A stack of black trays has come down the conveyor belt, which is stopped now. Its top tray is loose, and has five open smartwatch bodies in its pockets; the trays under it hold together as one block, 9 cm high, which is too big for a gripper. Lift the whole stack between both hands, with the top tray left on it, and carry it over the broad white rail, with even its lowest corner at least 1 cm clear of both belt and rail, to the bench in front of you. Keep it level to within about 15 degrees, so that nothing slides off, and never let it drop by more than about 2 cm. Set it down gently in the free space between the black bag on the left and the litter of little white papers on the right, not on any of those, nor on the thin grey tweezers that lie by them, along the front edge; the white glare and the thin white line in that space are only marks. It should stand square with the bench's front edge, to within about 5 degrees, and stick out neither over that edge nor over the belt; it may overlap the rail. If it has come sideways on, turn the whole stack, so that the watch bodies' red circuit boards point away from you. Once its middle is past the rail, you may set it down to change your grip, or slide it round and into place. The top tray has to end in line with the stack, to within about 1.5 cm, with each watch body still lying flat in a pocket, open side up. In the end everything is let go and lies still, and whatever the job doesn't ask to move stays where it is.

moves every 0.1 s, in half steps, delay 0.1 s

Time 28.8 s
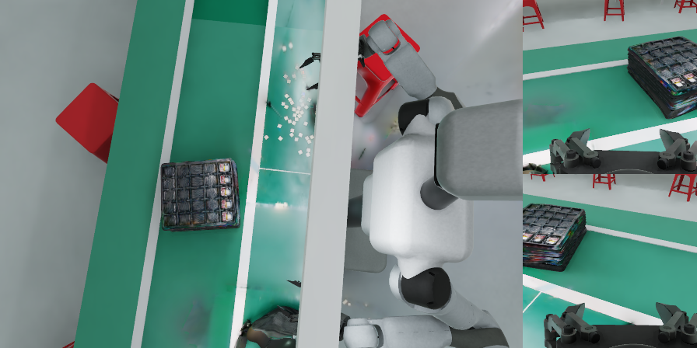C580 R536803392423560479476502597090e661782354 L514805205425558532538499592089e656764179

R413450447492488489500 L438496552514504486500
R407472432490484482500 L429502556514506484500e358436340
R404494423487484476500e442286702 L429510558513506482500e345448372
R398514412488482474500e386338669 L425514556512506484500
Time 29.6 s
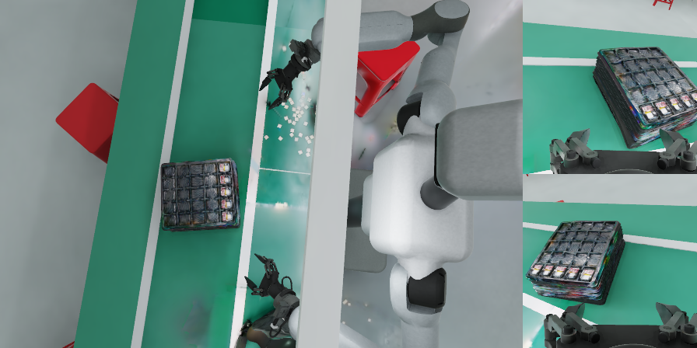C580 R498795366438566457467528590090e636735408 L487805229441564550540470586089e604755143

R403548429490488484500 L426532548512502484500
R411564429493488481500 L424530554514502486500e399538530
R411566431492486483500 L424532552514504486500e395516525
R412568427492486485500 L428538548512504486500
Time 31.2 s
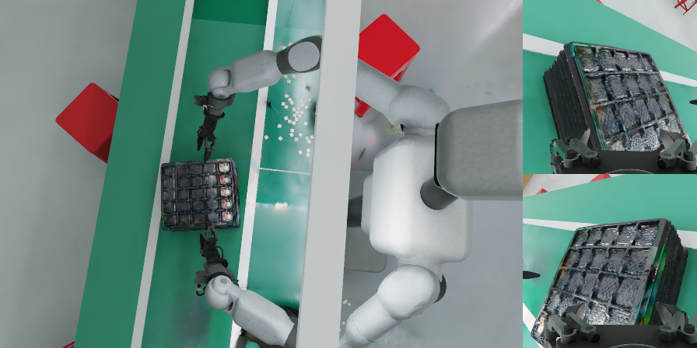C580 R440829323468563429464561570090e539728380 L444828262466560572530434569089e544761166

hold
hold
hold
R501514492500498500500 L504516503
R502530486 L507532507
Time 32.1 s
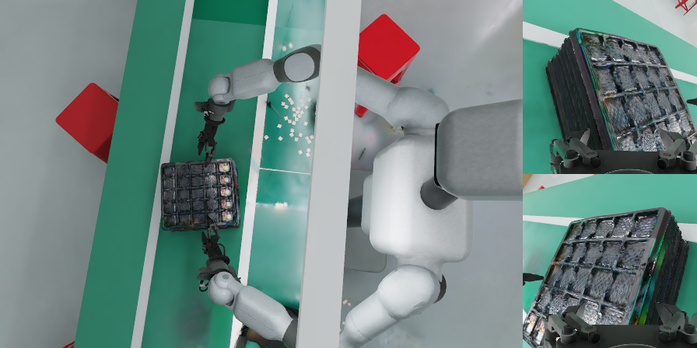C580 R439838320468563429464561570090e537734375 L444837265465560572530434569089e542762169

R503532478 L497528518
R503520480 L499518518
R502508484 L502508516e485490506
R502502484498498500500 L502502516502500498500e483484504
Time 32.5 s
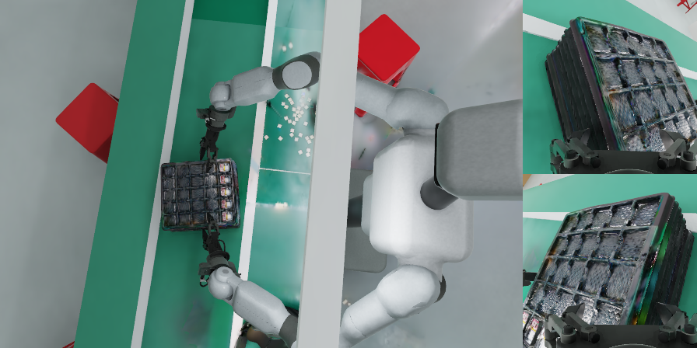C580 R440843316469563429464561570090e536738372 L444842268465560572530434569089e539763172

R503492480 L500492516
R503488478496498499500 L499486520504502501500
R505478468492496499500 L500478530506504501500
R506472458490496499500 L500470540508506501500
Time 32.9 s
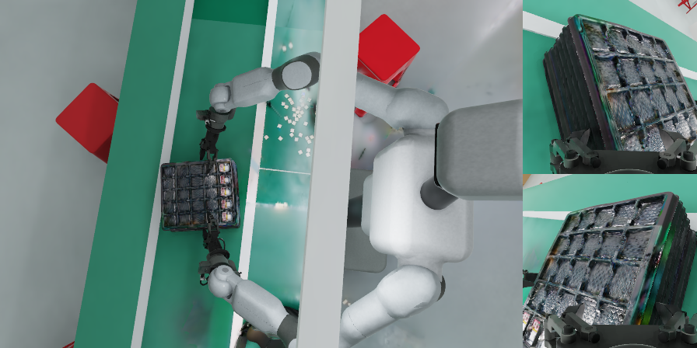C580 R440843315469563429463561570091e535738372 L444842268466560572529434569090e537760172

R503466452490496501500 L501460549510506501500e481482507
R504460446490494501500 L504452557512506502500e479478507
R504452446488494500500 L506444555512506504500
R505448448490494501500 L512438554512508502500
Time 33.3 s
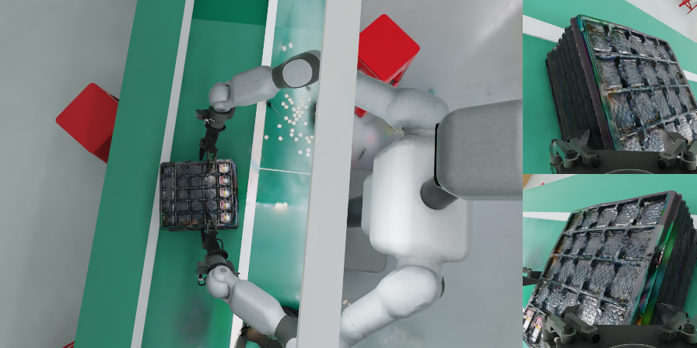C580 R440840314469563428463562570092e536736373 L442840268465560572528434569090e536758172

R515444450490496501500 L522430556512508502500
R522438449490496501500 L526424554512508502500
R540436447488496500500 L543422553512510502500e504468474
R552436445488498500500 L555422550512510502500e509464467
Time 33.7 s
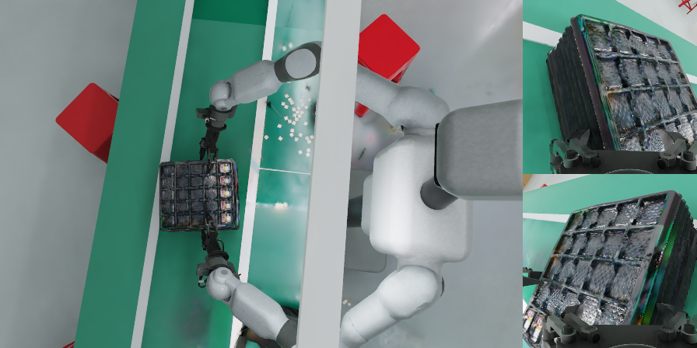C580 R442834313469563429464562570092e538729378 L444834267466560572529434569090e538755168

R575452442488498498500 L578442546512512502500
R591466441490498499500 L595460544512514502500
R610476437490500499500 L613470541510514499500
R620474437488500498500 L622470538510514499500
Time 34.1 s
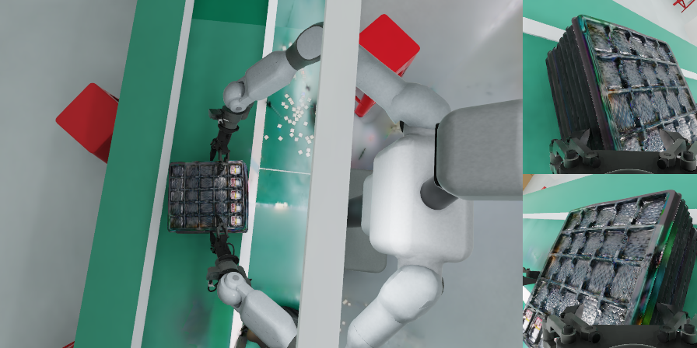C580 R455830311466563430465561571092e546722389 L456830265466560573531434568090e544749159

R633472436488500498500 L632468535512516500500
R639472435490500501500 L639468534512516500500
R645472436490502499500 L645468531510516499500
R649472437490502499500 L647466531510516499500
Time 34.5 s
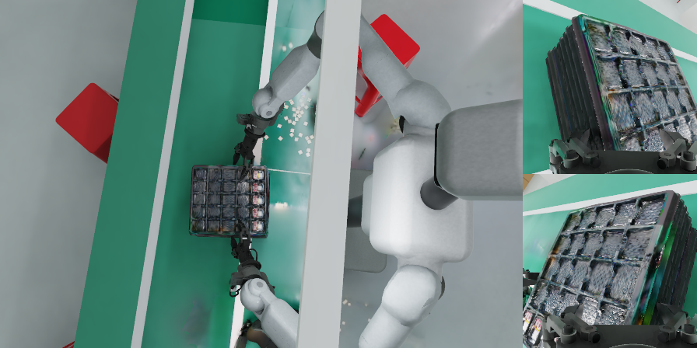C580 R478830306463562431469561573092e559718400 L477830260469560574533434567090e555744149

R646470438490500499500 L647466531512516500500
R644470438490500499500 L645468531512516498500
R636470441490500501500e574514533 L637468532512516498500e556482474
R630470442490500501500e571516528 L631466531512516498500e554482477
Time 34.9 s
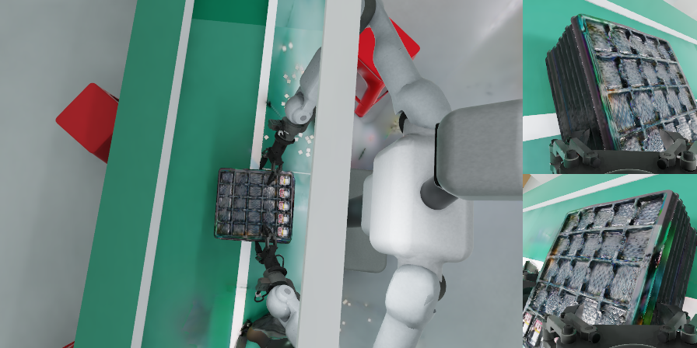C580 R503830302460563433472561574092e573718407 L500830256473561575537435566090e567738141

R617482446490500499500 L618474533512514498500
R609492447490500499500 L606484536512512500500
R594502451490498499500 L594492538512512498500
R584502452490496499500 L583494538512512498500
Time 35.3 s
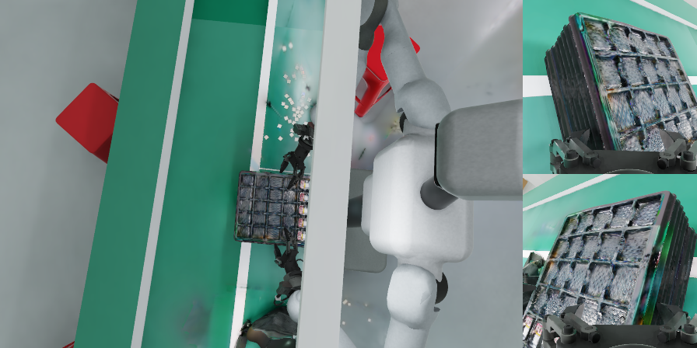C580 R522832299457562435476561575092e582721411 L518833252476561575540435565090e576733138

R561502458492496501500 L561494541512510498500
R546504462492496499500 L549494539512508498500
R529502464494494501500 L530492541512506500500
R519498468494492501500 L521492539512506500500
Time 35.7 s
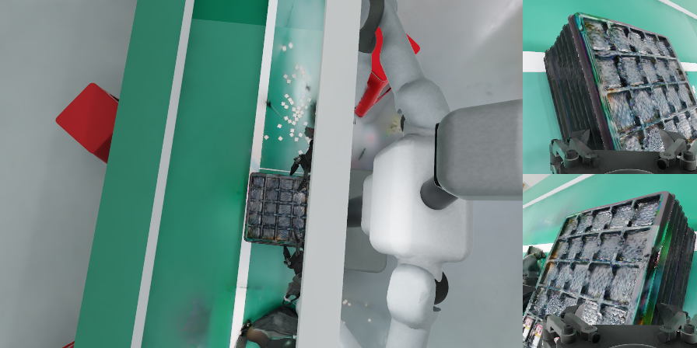C580 R530837297456562436478562575092e582724411 L526837251478561576541435564090e577733137

R514496472494492501500 L517490539512506500500
R512494473494494501500 L515490535510504499500
R509494477494494501500 L514490530508504499500
R509494481496496501500 L512490528508504499500
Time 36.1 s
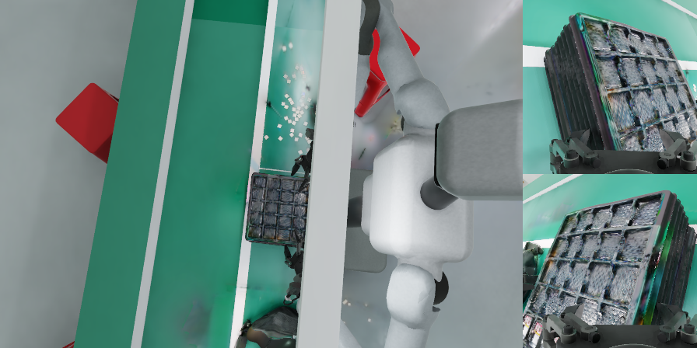C580 R531841297457563435477562575092e580726410 L527840251478561576541434564090e577734138

R508496485 L511492524506504499500
R508498489 L509496520
R507500493498496502500 L508498513504502501500
R506502499500498500500 L507500507
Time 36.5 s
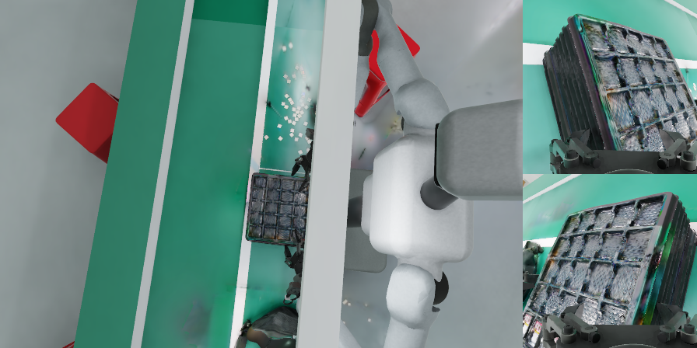C580 R532842298457562435477562575092e580727410 L527841251479560577541434563090e576735138

R505502505 L504500499502500500500
R506504513 L503504490
R507498521 L503498482
R504492529 L500492474
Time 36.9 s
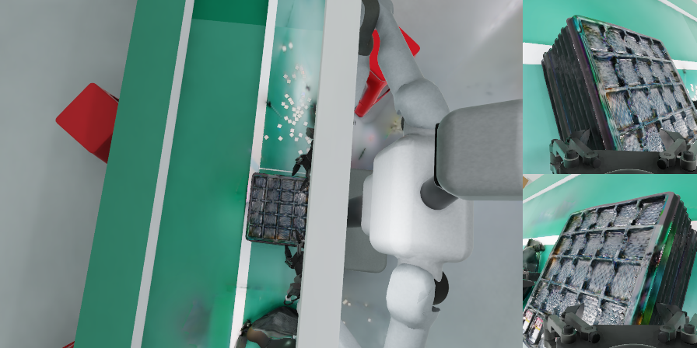C580 R533842299457562434476562574091e582726410 L528841251479559578541433562090e577734138

R501472535 L498472469
R503456537 L494456469
R498434540 L492434471
R496420540 L494422471
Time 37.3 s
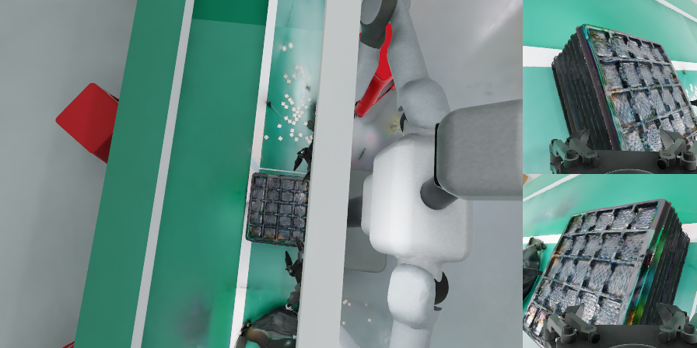C580 R535836305459563434475562574091e594722413 L528835244479560577540433563090e581728136

R489426533499506504500 L495430477
R486438526499508504500 L496446485
R490464515499506504500 L499470496
R491482507 L498488502
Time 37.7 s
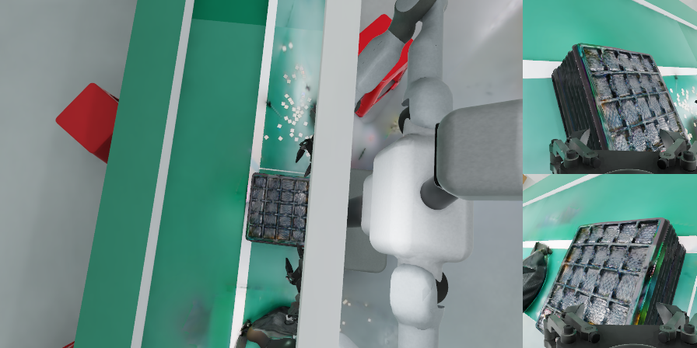C580 R535825310458563435476562575091e618721414 L527824239479560577541433563090e587719135

R498498502 L501496504
L500498502
hold
hold
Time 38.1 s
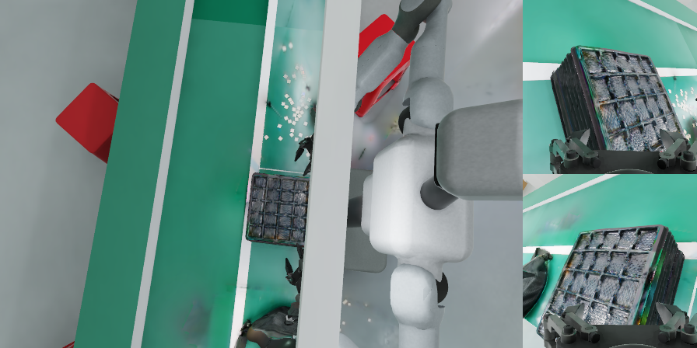C580 R534823310456562435476562575091e621721414 L527823239479559578541433562090e588718135

hold
hold
hold
hold
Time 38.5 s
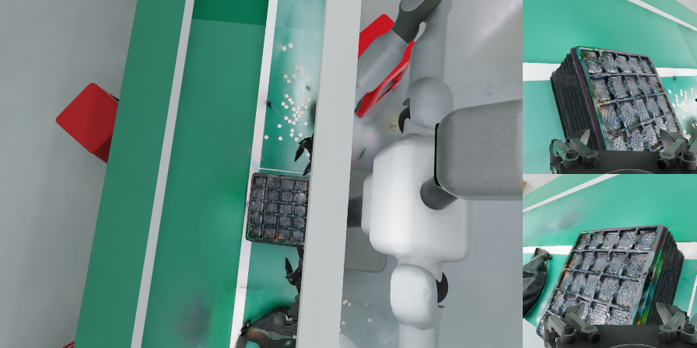C580 R534823310456562435476561575091e621721414 L527823239479559578541433562090e588718135

hold
hold
hold
hold
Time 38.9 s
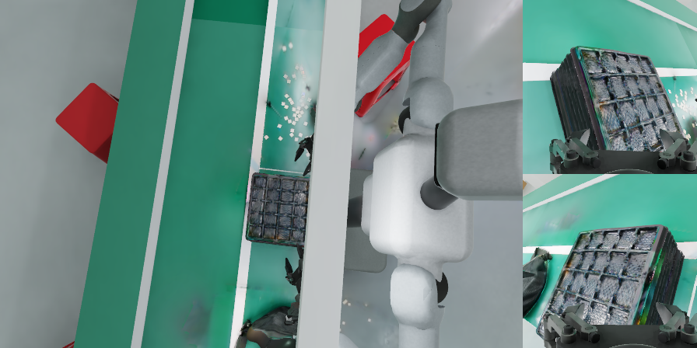C580 R534823310456562435476561575091e621721414 L527823239479559578541433562090e588718135

hold
hold
hold
hold
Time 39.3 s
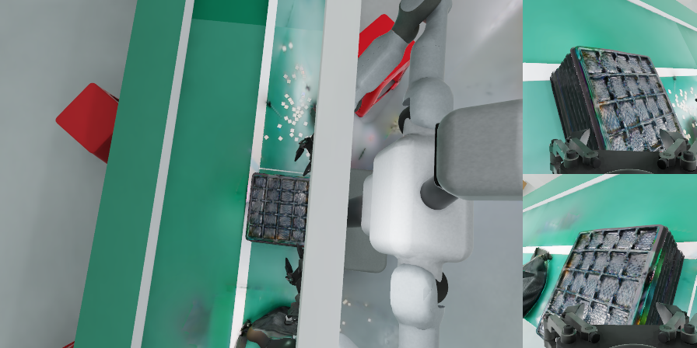C580 R534824310456562435476561575091e621721414 L527823239479559578541433562090e588718135

done
